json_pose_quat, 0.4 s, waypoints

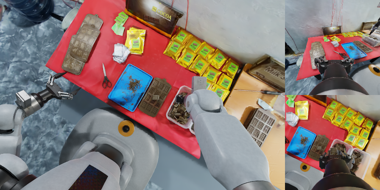R 480 -168 119, 9 4 -99, 43 -90 0, 36. L 296 330 122, 78 -22 -59, -27 -96 0, 102. Camera 355 -19 895, 6 3 -100, 50 -87 0
{"right": {"position": [0.480, -0.168, 0.119], "rotation": [0.010, -0.974, -0.222, -0.051], "gripper": 0.036}, "left": {"position": [0.296, 0.330, 0.122], "rotation": [0.063, 0.883, -0.123, 0.449], "gripper": 0.102}}

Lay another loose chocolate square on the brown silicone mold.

{"right": {"position": [0.482, -0.095, 0.104], "rotation": [0.009, -0.973, -0.226, -0.051], "gripper": 0.024}}
